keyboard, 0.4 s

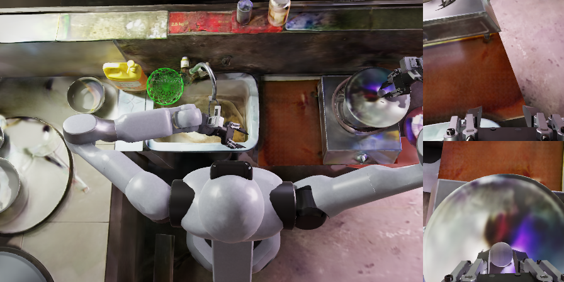R 541 1214 430, -24 97 -3, -12 0 99, 29. L 49 1350 289, 70 71 -14, -19 0 -98, 54. Camera 1487, -6 98 21, 100 6 0

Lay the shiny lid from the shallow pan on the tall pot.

R> f7 s1 x29
